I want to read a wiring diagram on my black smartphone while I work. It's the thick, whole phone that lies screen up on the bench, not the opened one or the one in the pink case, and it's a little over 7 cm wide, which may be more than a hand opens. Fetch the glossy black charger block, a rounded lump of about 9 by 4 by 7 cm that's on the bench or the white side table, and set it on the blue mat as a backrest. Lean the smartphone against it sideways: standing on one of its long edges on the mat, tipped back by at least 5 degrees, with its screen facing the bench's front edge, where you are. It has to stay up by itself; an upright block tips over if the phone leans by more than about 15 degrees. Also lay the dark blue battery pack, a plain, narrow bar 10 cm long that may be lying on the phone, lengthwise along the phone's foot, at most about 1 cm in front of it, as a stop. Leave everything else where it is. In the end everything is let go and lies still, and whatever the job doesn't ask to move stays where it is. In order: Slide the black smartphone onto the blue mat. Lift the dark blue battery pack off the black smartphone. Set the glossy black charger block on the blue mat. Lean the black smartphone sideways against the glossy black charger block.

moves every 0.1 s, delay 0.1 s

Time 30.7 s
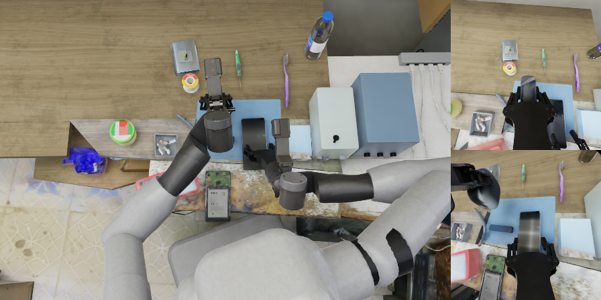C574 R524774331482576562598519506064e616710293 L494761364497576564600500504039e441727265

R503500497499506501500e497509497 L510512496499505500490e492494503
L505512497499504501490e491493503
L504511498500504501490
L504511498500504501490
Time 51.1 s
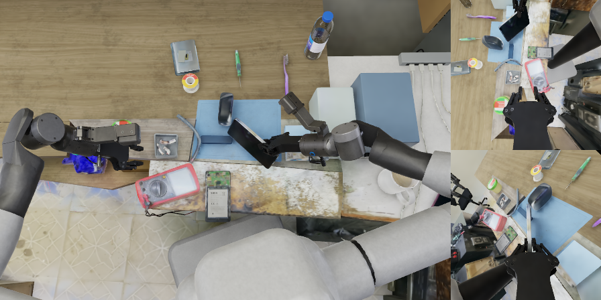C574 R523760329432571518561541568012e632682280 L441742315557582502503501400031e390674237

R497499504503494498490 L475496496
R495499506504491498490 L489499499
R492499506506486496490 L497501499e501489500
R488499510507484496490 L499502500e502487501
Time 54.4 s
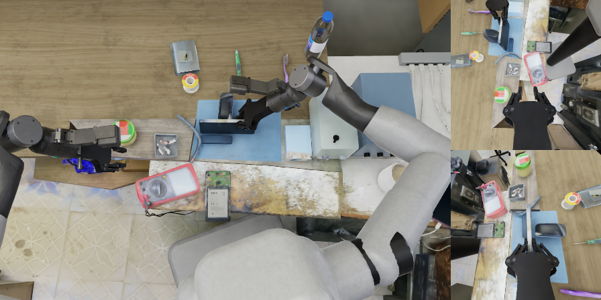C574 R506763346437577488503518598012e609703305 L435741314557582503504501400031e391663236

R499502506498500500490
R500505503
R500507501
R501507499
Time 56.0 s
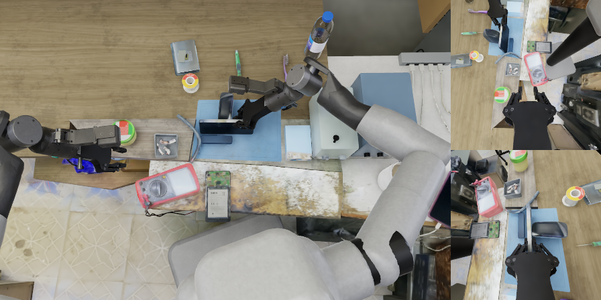C574 R506770347437576486502519598012e606705306 L435741314557582503504501400031e391663236

R501503499
R501502499
R501502499
R501502499
R500500500
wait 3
R500499500
R500497500
R500498500498500500490
R500498500495500500490
R500499501496500501490
R499500502
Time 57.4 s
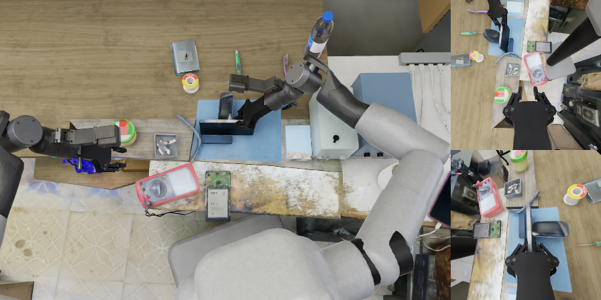C574 R506770347437576483503524597012e606705306 L435741314557582503504501400031e391663236

R499499501
hold
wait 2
R500499500501500500514
R500499500501500500507
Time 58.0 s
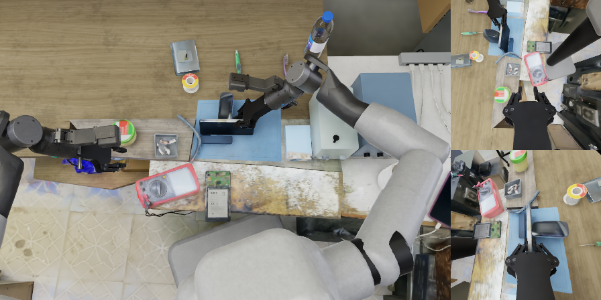C574 R506770348436575483503524597013e605705307 L435741314557582503504501400031e391663236

R500499500500500500505
hold
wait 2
R503497501500500500508
R506493502500500500508
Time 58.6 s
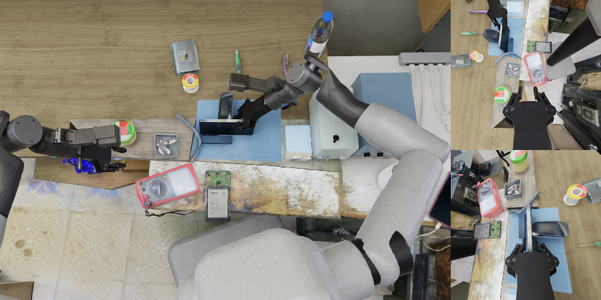C574 R506770347436575483502524597021e606705306 L435741314557582503504501400031e391663236

R512483505500500500514
R515474506500500500510
R520464510501500500522
R522457511501500500517
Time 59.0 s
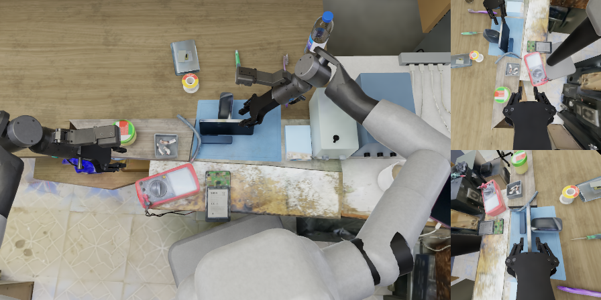C574 R512761349437575482502525597040e609700306 L435741314557582503504501400031e391663236

R523456512501500500531
R522459511501500500523
R512477507501501500514
R503493504
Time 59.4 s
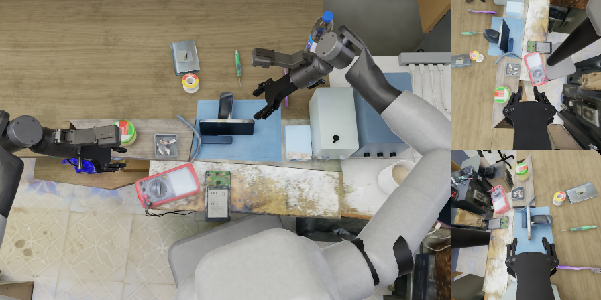C574 R521746354436575483502523597070e613695305 L435741314557582503504501400031e391663236

hold
hold
hold
hold
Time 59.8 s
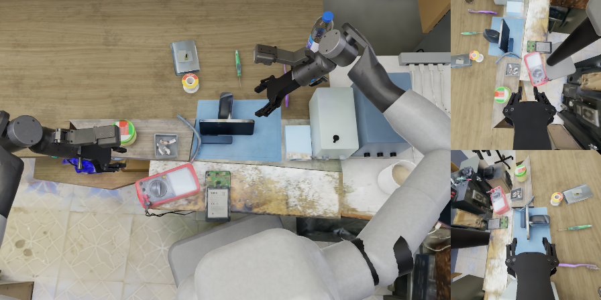C574 R520746354436575484503523597070e614694304 L435741314557582503504501400031e391663236

hold
hold
hold
hold
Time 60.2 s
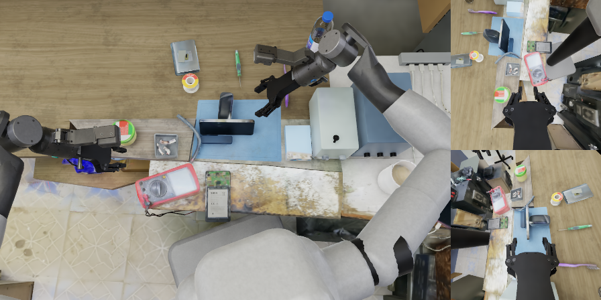C574 R520746353436575484503523597070e614694304 L435741314557582503504501400031e391663236

hold
hold
hold
hold
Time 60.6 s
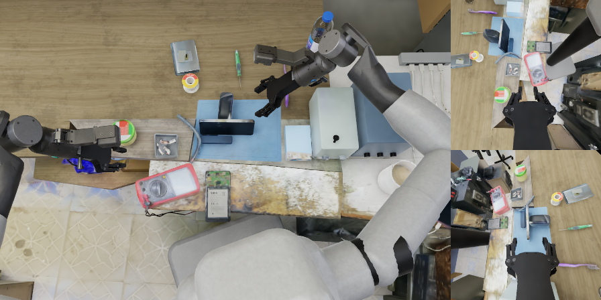C574 R520746353436575484503523597070e614694304 L435741314557582503504501400031e391663236

done
